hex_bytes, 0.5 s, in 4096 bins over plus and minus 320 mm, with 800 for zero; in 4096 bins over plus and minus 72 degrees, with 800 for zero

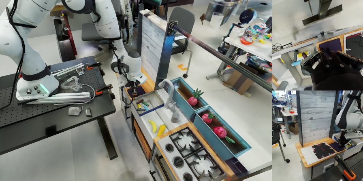R -18 794 692, -1 100 0, -13 0 99, 17. Camera 811, 0 74 68, 100 0 0

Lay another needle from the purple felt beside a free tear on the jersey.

8058027FE800801805FFF
